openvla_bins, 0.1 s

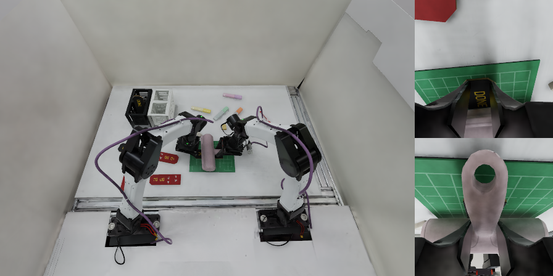R 58 67 920, -33 52 79, 6 84 -53, 29. L -67 68 930, -17 49 85, 12 -85 52, 24. Camera 852, 0 -52 -85

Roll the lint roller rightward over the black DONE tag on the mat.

131 128 127 128 127 128 0 128 128 128 128 127 127 69
